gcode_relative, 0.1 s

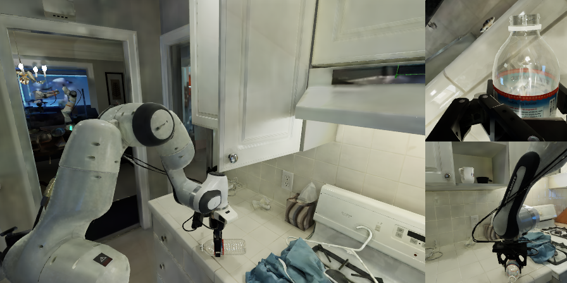R 515 86 20, -3 -4 -100, 73 68 -5, 61. Camera -34 -443 698, 68 69 -26, 71 -70 0

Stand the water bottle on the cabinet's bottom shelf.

G91 G1 X0.2 Y0.1 Z11.5 A0.0 B0.0 C0.0 S20.9
